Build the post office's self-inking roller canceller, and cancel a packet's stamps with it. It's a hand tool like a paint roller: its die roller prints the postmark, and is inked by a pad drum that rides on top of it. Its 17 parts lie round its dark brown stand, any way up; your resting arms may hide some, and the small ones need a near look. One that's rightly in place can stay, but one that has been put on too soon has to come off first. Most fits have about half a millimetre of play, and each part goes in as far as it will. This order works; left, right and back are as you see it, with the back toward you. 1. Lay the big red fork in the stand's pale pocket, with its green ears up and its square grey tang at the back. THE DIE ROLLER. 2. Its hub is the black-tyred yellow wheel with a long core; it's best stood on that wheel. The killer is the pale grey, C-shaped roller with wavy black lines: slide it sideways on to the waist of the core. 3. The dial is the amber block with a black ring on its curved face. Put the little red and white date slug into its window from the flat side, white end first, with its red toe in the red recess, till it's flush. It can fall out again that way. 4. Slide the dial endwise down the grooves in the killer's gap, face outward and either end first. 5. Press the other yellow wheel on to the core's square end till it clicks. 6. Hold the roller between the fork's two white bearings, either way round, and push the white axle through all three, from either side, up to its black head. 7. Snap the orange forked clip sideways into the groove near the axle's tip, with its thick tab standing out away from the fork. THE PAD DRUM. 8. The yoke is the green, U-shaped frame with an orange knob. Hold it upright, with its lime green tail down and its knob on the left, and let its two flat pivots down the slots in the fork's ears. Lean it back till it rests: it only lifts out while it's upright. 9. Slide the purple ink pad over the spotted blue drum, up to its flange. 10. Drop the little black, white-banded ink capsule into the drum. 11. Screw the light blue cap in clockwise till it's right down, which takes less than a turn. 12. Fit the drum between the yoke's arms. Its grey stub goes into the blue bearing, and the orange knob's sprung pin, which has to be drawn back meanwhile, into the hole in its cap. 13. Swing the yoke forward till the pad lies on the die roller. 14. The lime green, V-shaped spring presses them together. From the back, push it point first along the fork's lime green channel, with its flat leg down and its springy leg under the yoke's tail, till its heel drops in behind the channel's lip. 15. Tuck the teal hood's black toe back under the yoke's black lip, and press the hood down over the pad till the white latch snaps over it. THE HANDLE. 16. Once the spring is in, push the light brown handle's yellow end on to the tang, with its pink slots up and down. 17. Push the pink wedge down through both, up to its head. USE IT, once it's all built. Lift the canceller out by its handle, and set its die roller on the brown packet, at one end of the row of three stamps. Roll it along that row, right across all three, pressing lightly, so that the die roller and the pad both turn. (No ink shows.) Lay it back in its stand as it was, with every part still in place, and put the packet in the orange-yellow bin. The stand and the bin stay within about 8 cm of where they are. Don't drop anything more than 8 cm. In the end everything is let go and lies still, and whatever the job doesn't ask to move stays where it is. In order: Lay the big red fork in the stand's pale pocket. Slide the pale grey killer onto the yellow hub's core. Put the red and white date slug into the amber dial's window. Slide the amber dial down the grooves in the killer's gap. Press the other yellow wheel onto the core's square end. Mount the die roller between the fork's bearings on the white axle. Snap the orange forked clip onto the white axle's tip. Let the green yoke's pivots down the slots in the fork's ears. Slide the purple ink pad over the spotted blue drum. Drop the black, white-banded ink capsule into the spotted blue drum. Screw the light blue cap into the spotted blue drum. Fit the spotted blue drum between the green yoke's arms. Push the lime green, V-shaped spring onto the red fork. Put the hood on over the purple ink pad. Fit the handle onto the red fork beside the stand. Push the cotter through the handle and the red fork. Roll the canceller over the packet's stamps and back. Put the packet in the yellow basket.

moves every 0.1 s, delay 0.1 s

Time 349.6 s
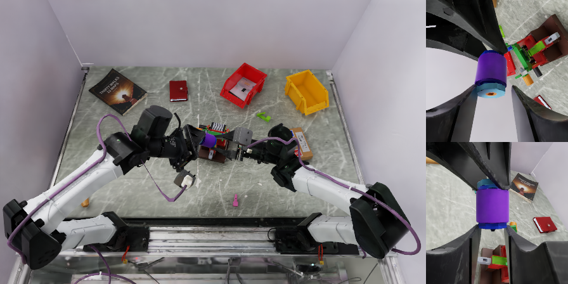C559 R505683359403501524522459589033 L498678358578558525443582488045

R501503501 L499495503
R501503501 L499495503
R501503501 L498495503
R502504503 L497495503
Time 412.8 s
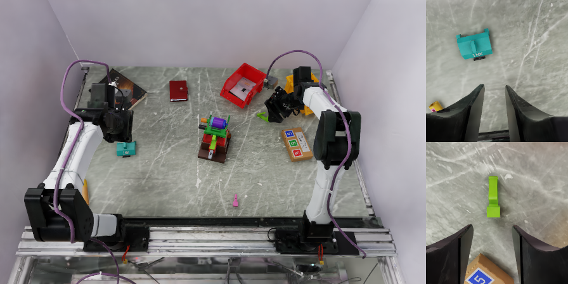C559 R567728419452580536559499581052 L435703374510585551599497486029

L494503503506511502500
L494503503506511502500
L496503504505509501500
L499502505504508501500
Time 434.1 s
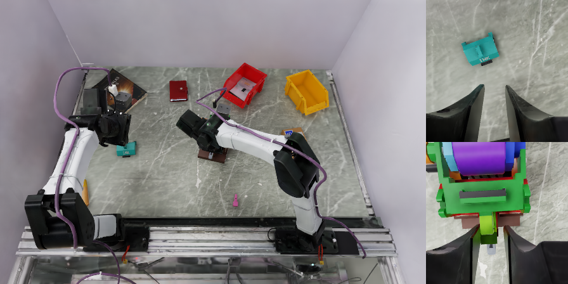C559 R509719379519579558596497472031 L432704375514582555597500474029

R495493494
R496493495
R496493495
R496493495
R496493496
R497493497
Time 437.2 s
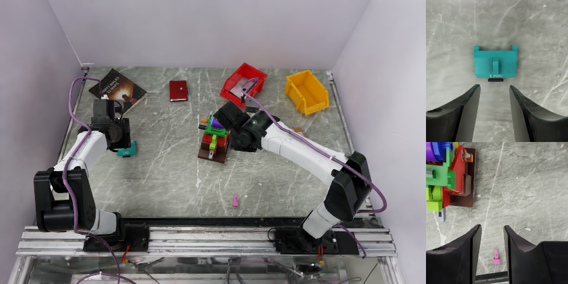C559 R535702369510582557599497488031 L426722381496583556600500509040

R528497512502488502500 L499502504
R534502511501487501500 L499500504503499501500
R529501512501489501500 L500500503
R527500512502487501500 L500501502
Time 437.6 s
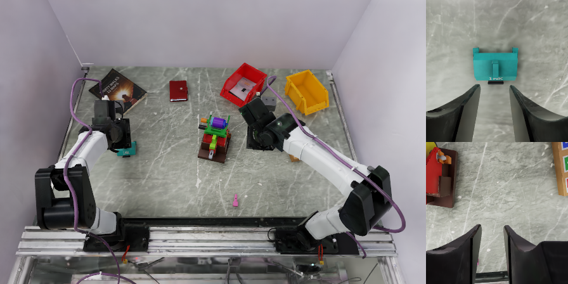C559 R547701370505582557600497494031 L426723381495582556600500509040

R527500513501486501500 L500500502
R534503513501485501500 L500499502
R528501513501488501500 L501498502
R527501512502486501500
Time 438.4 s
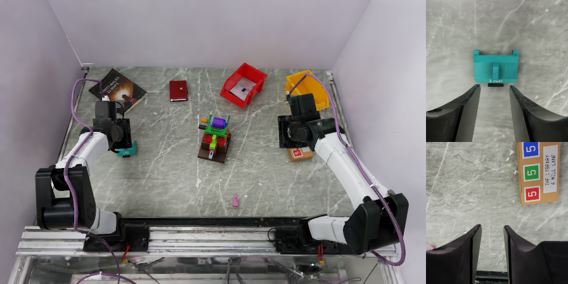C559 R571703372496584554600499509031 L426723382494582558600500510040

R516501513503486501500
R516501513503487502500
R517502513503490501500
R510502512503491501500
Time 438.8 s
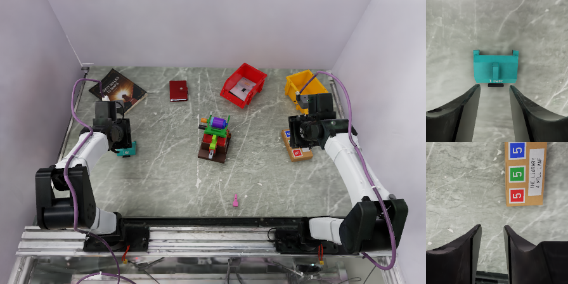C559 R578703372492584553599499517031 L426723382494582558600500510040

R507502512503492501500
R506503512502493501500
R507503512502494502500
R508504512502495501500
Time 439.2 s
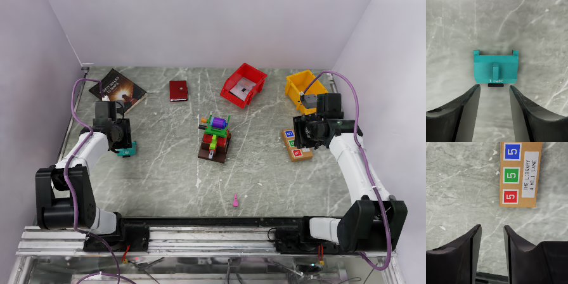C559 R581703373489584554598499522031 L426723382494582558600500510040

R507504512502495501500
R507504512501495501500
R505504512501495502500
R503503512501496502500
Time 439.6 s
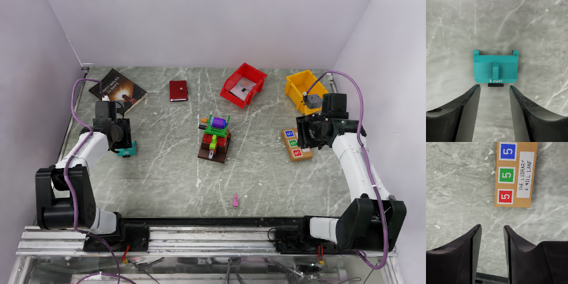C559 R583703373488584553597499524031 L426723382494582558600500510040

R501501511502497502500
R499500511502497502500
R499500511502498501500
R500500511
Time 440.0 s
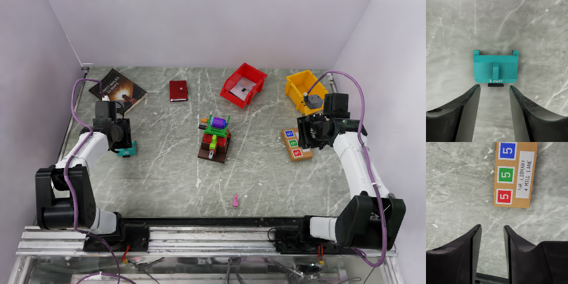C559 R583704373487584552597499526031 L426723382494582558600500510040

R500499511
R500497510503499501500
R500495508503500501500
R500494506
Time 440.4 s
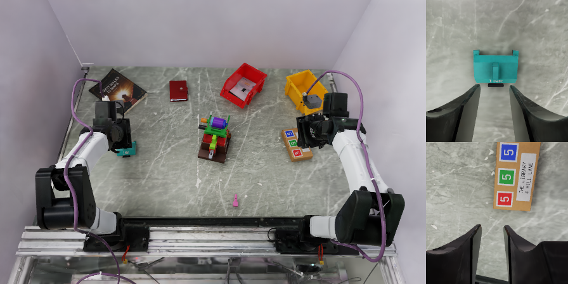C559 R583705375485584552596500527031 L426723382494582558600500510040

R500496504
R500498501
hold
R500501498
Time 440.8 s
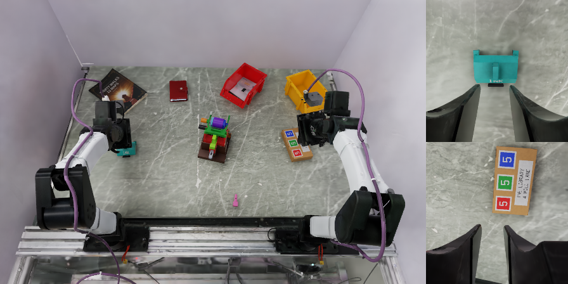C559 R583703376485583554596500527031 L426723382494582558600500510040

R500501498
R500501498
hold
R500501498
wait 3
L499506503
L499511505
L499512505
L499516506
L499520506
L499522505
L499519504
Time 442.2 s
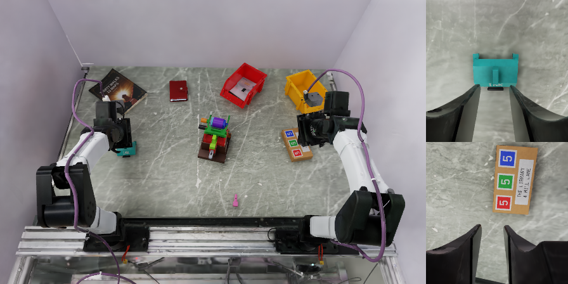C559 R583704376485583554596500527031 L426725383494581558600500510040

L499517504
L499517505
L499518505
L499518504
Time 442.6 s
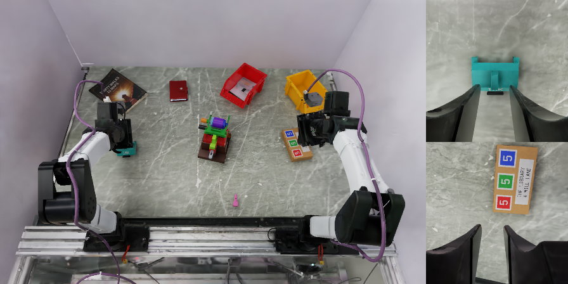C559 R583704376485583554596500527031 L426727384494581558600500510040

L499515502
L499512502
L499511501
L499511500
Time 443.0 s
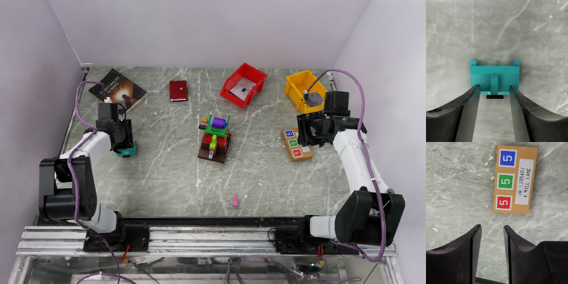C559 R583704376485583554596500527031 L426728385494581559600500510040

L499511500
L499510499
L499506500
L499502501
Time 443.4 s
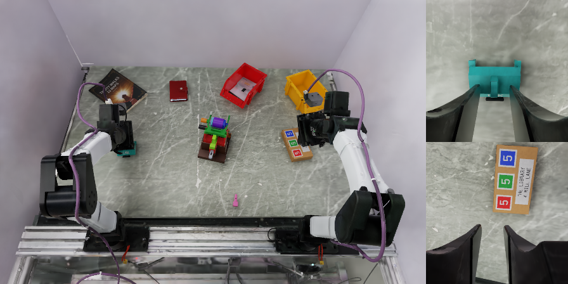C559 R583704376485583554596500527031 L426731385494582557600500510040

hold
hold
hold
hold
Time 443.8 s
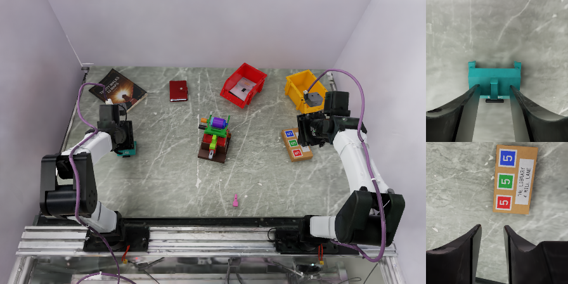C559 R583704376485583554596500527031 L426731385494581558600500510040

L499500499500500500460
L499500499500500500460
L500500499500500500473
L500500499500500500492
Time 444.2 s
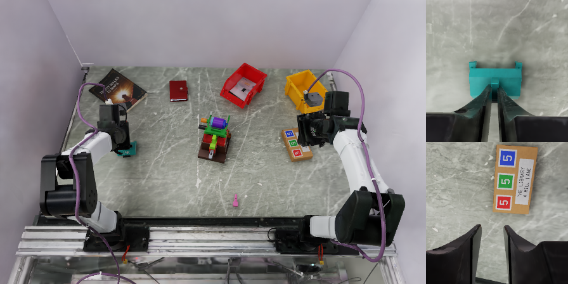C559 R583704376485583554596500526031 L426731385494581558600500510009

L500500499500500500492
L500500499500500500492
L500491499
L500481499
L506469500
L513457501501501500492
L529445508503503500492
L545440512505505500492
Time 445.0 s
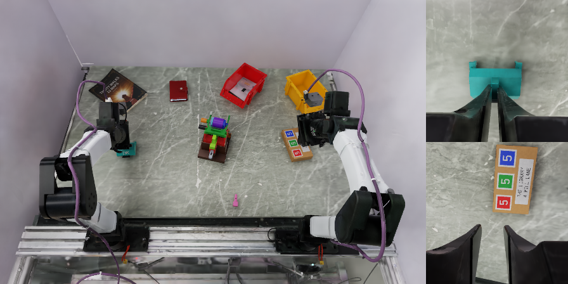C559 R583704376485583554596500526031 L428725385495582557600501508009

L551447510504504499492
L547456506503502499492
L540463503502500499492
L526471502
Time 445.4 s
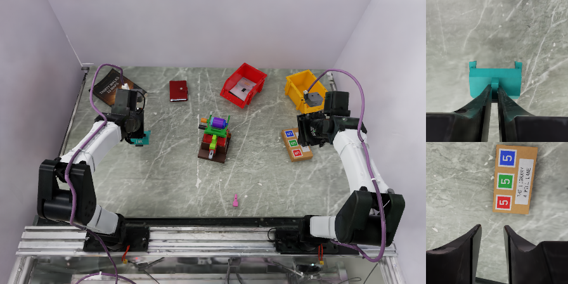C559 R583704376485583554596500526031 L444713388500580560600501499009

L528471504502499499492
L531473505502499499492
L538472507502501499492
L532477507
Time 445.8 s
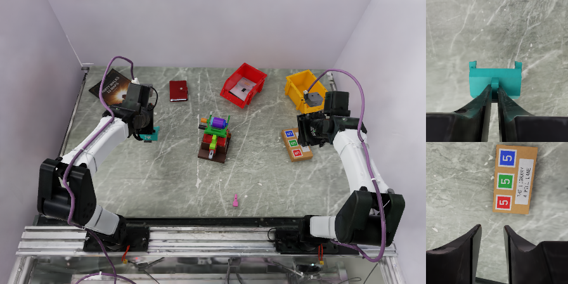C559 R583704376485583554596500526031 L454707389502579562600500496009

L531477507501500499492
L532478506501499500492
L539474507502501500492
L533477506
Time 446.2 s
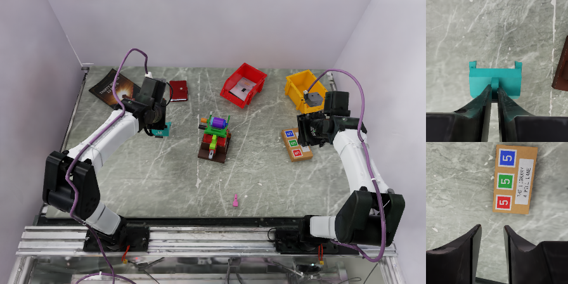C559 R583704376485583554596500526031 L465702391505578562600500492009

L531478505502500499492
L531479506502500499492
L539477507502501499492
L533479506
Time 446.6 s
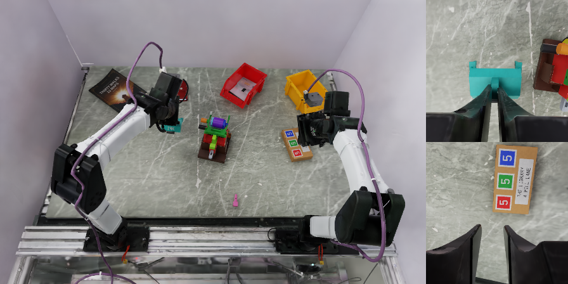C559 R583704376485583554596500526031 L475698393508577563599500488009

L534480505502501499492
L533480505502500500492
L540478507503501500492
L534481505
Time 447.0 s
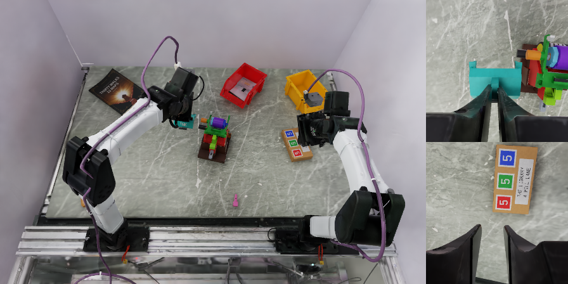C559 R583704376485583554596500526031 L487695395511576564599500484009

L533484504502501500492
L533484504502501500492
L540483507503501500492
L544486506503502499492
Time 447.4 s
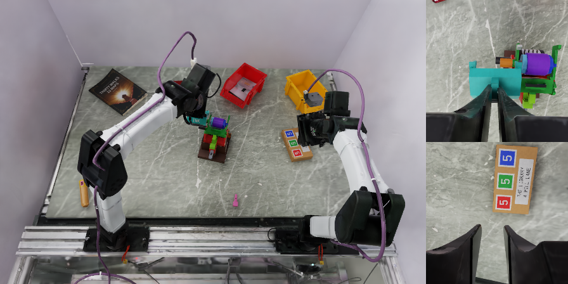C559 R583704376485583554596500526031 L498692397514575565598500479009

L539490503502502499492
L530492502502501500492
L521497502
L516499502
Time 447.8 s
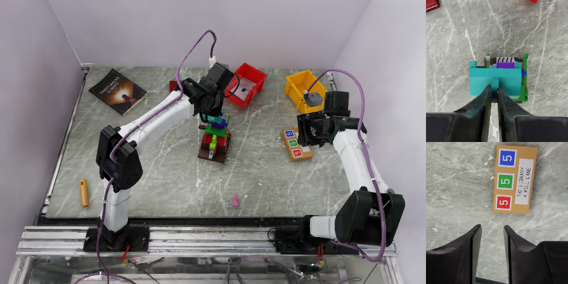C559 R583704376485583554596500526031 L509692398517574565597500475009

L513500502502499499492
L511497503503499499492
L509496503503498498492
L508496503504498497492
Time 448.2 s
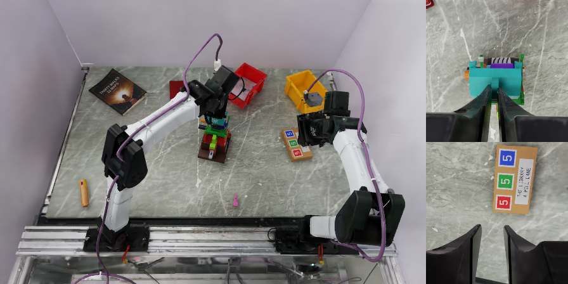C559 R583704376485583554596500526031 L511695397516575564597501474009

L508499503503498497492
L506503502503498498492
L505505500
L504503500
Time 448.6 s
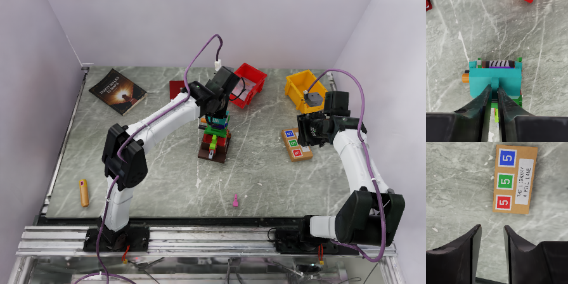C559 R583704376485583554596500526031 L511697398516575565597501475009

L505498500502499499492
L505494501503499498492
L505494500503499498492
L504495500502499498492
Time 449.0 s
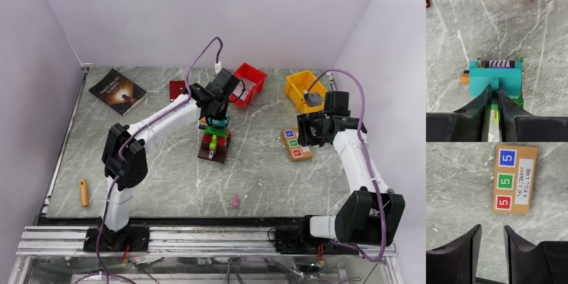C559 R583704376485583554596500526031 L512698398517574565597501475009

L504495499
L503494499
L502494499
L501495500
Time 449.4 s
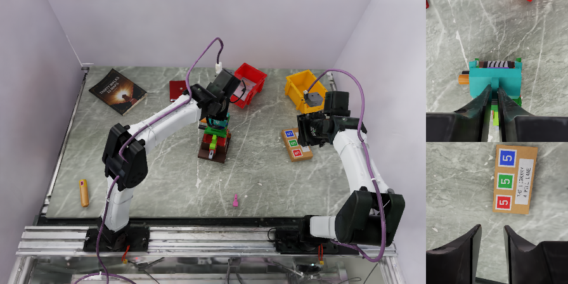C559 R583704376485583554596500526031 L513698398517574565597500475009

L500495501
L499495501
L500496501
L500496501
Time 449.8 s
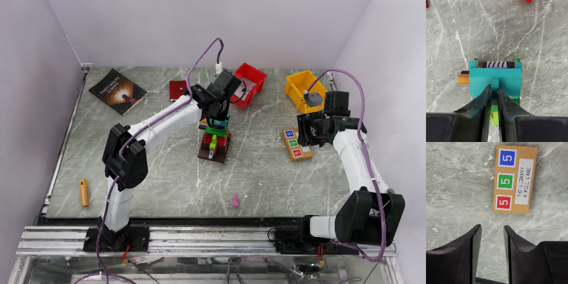C559 R583704376485583554596500526031 L513698398517574566597500476009

L500496500
L500496500
L500496501
L500496500
L500496500
L500496500
L500496500
L500499500
L500502500
L500504500
L500507500
L500511499
L499513498
L498512497
